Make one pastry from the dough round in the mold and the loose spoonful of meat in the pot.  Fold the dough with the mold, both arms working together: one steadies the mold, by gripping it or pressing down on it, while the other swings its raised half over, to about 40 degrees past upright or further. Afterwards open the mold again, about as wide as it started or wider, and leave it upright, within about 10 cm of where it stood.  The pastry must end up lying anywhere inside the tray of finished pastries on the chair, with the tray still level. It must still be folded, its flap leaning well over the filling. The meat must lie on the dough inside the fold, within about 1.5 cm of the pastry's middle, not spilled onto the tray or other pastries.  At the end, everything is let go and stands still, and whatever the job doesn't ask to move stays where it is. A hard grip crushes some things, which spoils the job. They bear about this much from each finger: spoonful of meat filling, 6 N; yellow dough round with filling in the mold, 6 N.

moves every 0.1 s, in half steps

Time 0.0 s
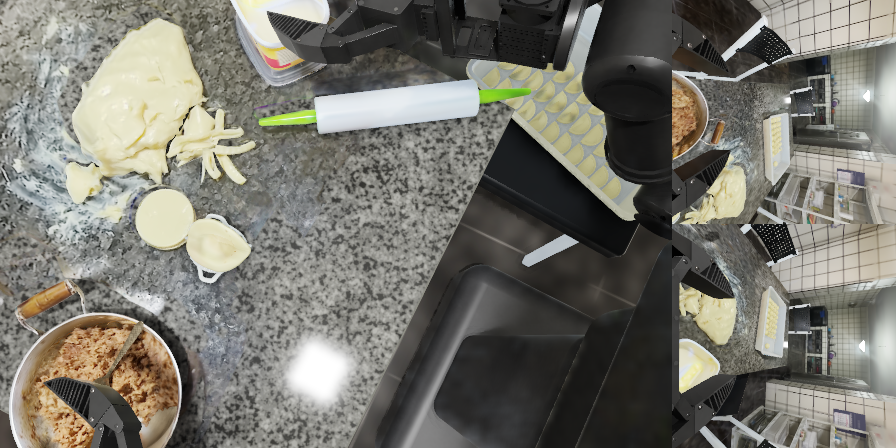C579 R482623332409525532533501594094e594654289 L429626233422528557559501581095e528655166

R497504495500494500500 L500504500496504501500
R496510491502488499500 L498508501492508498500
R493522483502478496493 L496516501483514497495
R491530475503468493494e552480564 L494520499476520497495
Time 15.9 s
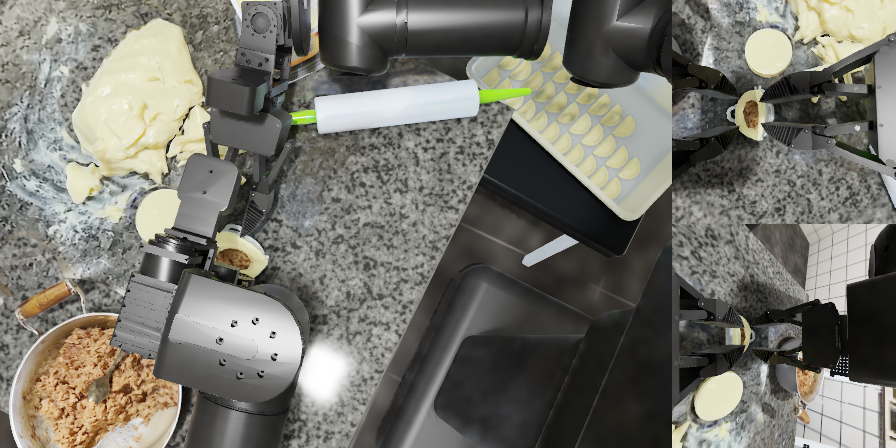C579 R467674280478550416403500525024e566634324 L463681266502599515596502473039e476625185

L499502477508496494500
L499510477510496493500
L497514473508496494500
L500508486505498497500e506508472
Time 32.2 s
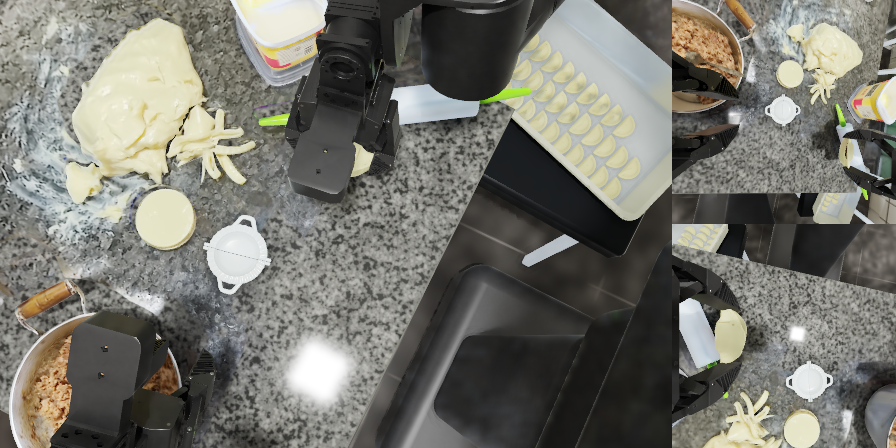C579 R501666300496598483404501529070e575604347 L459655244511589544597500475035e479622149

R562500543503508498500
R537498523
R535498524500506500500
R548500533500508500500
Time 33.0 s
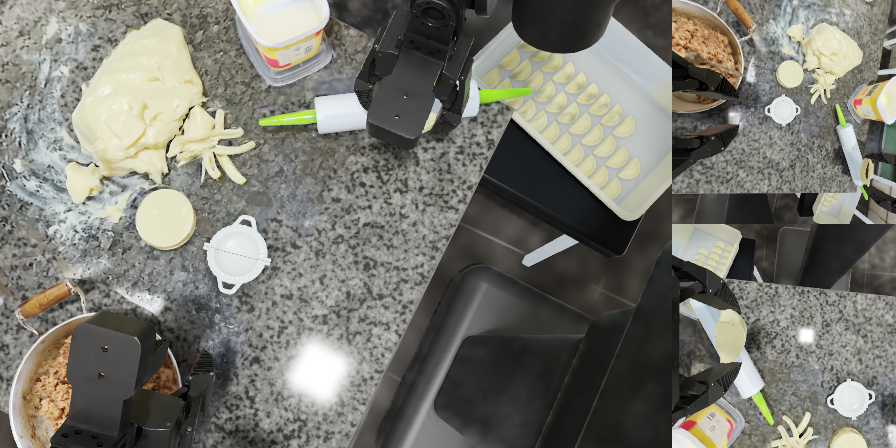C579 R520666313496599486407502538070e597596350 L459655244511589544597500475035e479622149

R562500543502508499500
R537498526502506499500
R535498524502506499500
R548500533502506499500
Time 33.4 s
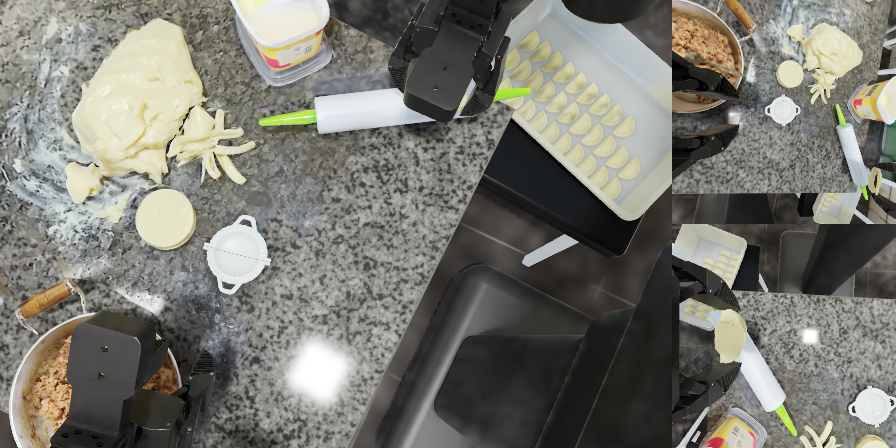C579 R529666319496599487409502542070e608589349 L459655244511589544597500475035e479622149

R562498546503508498500
R537498526502506499500
R537498526502506499500
R550500532502506499500
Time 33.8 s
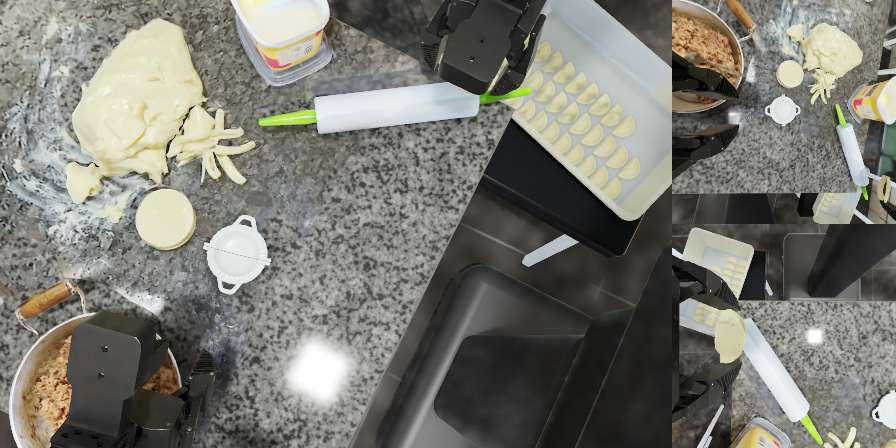C579 R538666326496599489412502547070e618580347 L459655244511589544597500475035e479622149

R563500544503510498500
R540502524502506499500
R538502525502506499500
R550502532502506499500
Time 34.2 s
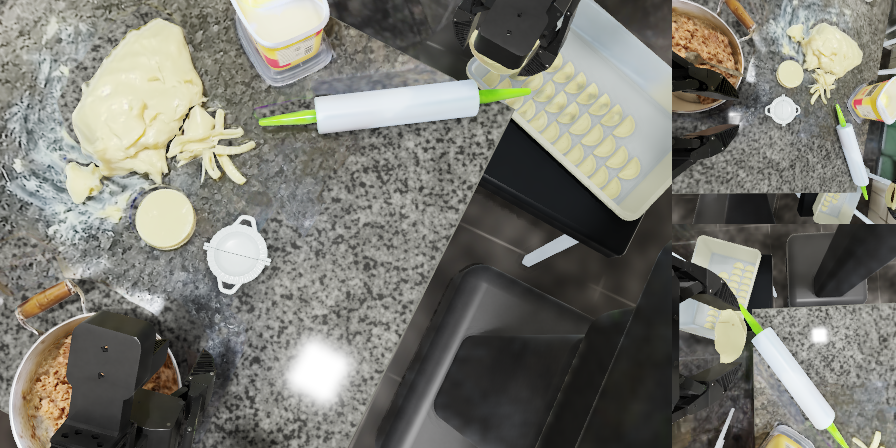C579 R548666332496599491414501551070e627571342 L459655244511589544597500475035e479622149

R565502543503510498500
R539502527501506497500
R541508526501506497500e514464481
R552512531502508499500e517456474
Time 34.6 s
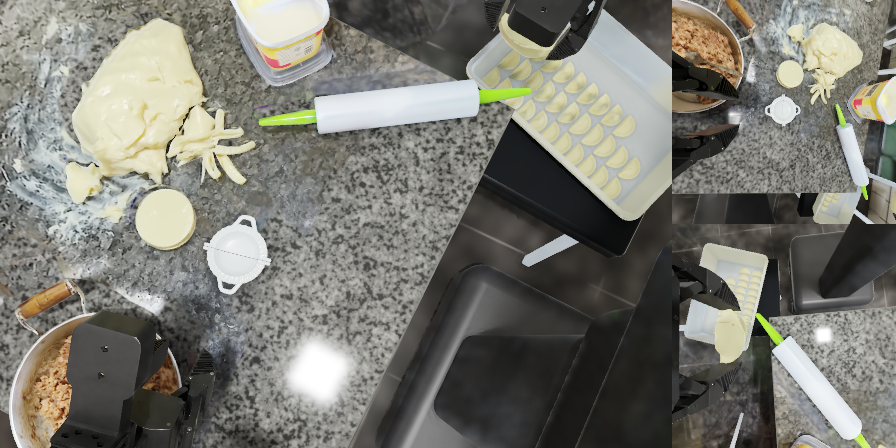C579 R557667338496600492416501555070e633563337 L459655244511589544597500475035e479622149

R565512543505510497500
R563520537502510496500
R564528534502510496500
R563530533502510496500
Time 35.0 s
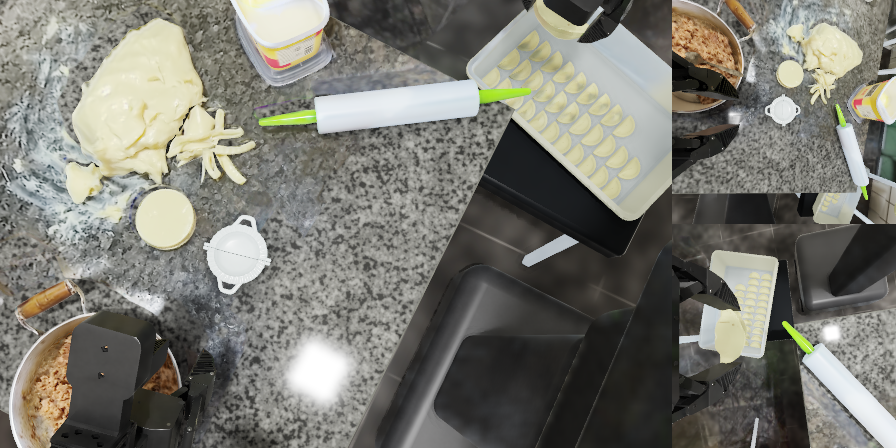C579 R569671346497600494420501560070e636557332 L459655244511589544597500475035e479622149

R562534528502510496500
R560538529503510498500
R561542527502510499500
R540526517501508497500
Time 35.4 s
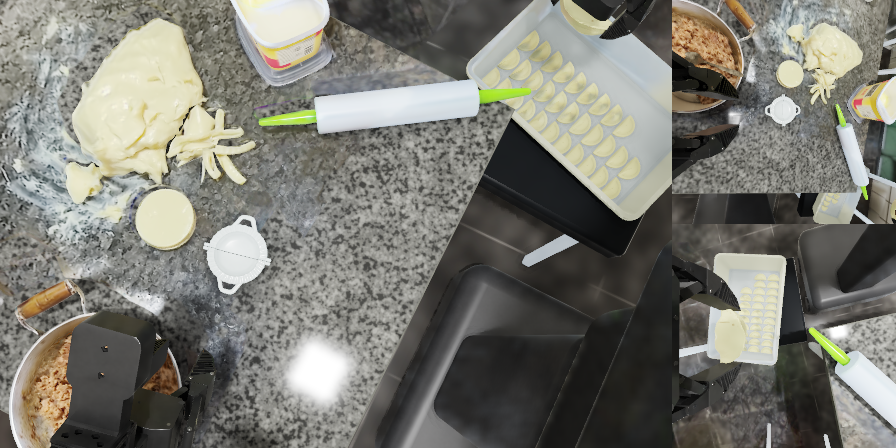C579 R580678351497600496424501565070e637555330 L459655244511589544597500475035e479622149

R542526516501508497500
R548534521502508499500
R564544527502510496500
R540528517502506496500
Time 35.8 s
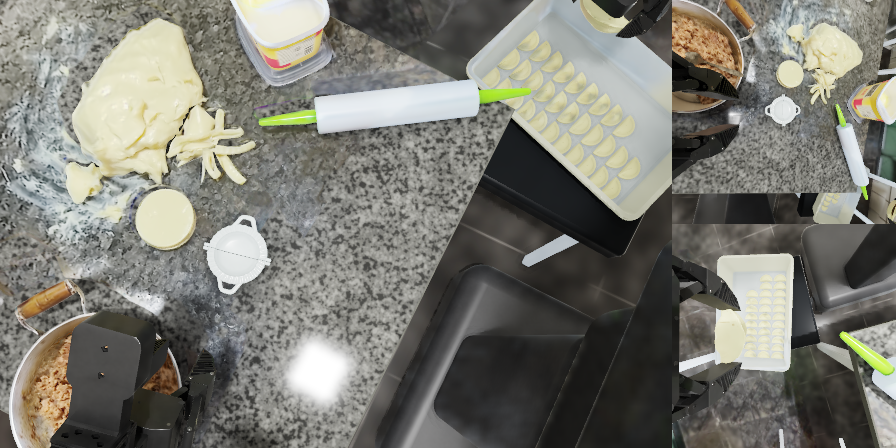C579 R589684355498600498428500570070e637556331 L459655244511589544597500475035e479622149

R538528513501506497500
R544538519502506499500
R562546524502508496500
R538528513
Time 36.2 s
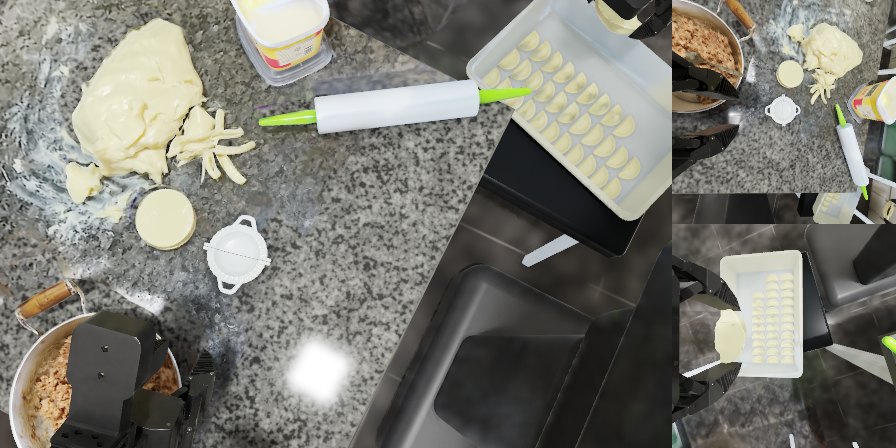C579 R597691359499600499431500573070e637558332 L459655244511589544597500475035e479622149

R534532511499504498500
R539546515500504500500
R553556518501506497500e481524522
R548558514e481530525
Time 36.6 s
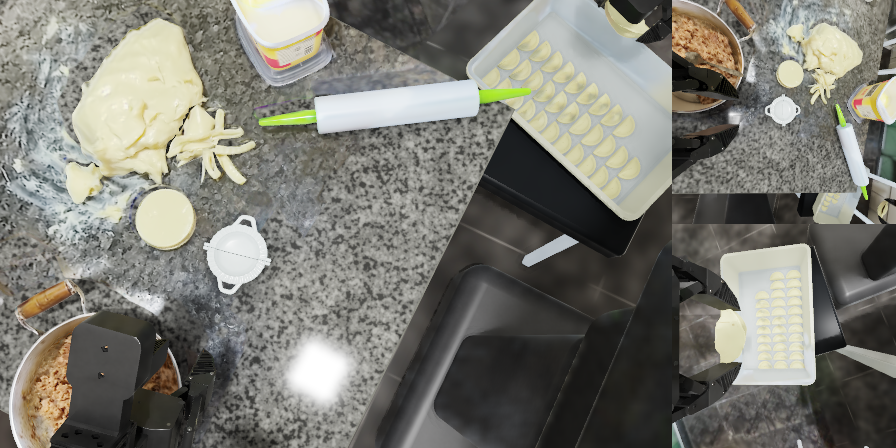C579 R604700362499600500434500575070e635562335 L459655244511589544597500475035e479622149

R545562511
R545564511501502497500
R543566510
R536562507
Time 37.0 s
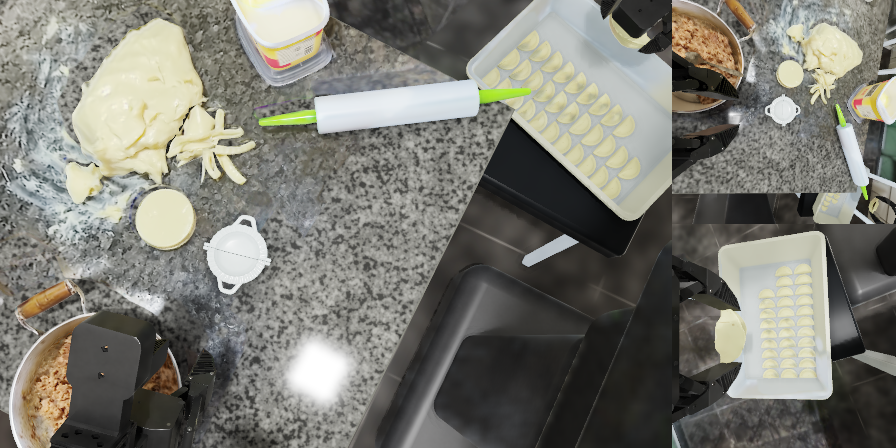C579 R611712364500600500434500575070e632570339 L459655244511589544597500475035e479622149

R533554507
R527538504
R521530503
R517528503
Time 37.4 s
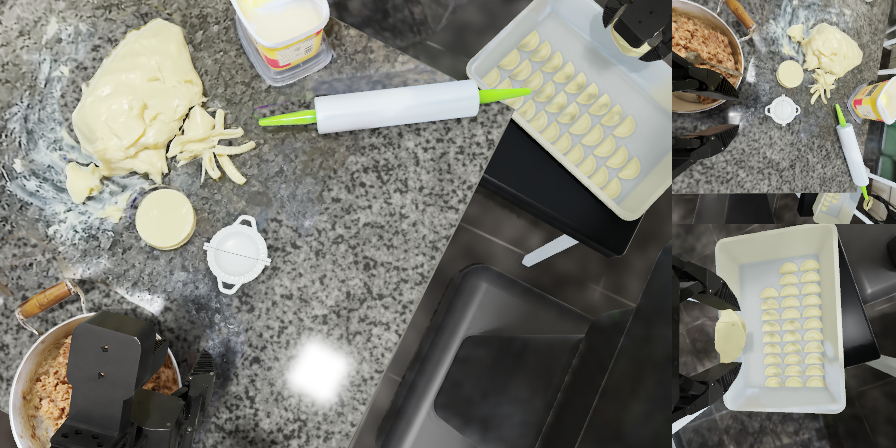C579 R616720365500600500434500575070e629577341 L459655244511589544597500475035e479622149

R517526503
R516522502
R513518501
R510514501
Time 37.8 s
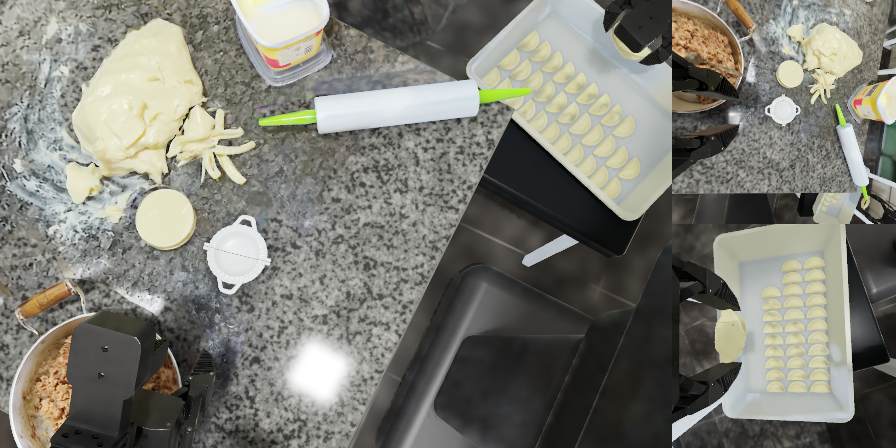C579 R618724366500600500434500575070e627581342 L459655244511589544597500475035e479622149

R507512500
R507514500
R507514500
R507512500
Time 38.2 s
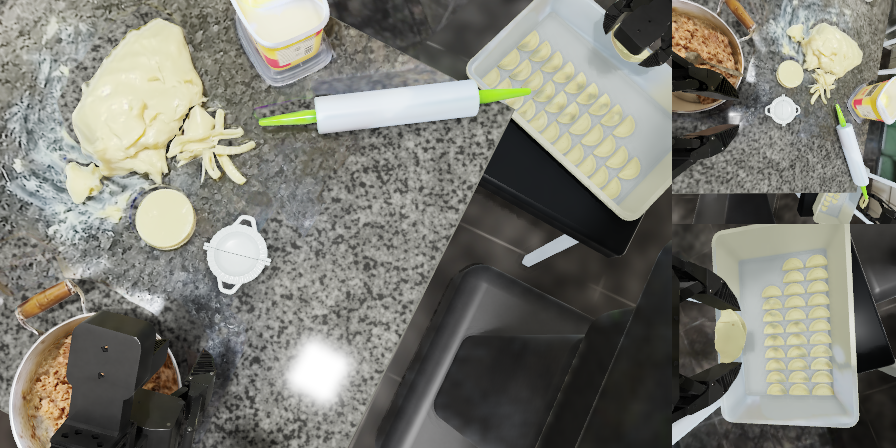C579 R619726366500600500434500575070e627583343 L459655244511589544597500475035e479622149

R506506501
R503502498
hold
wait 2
R503516501
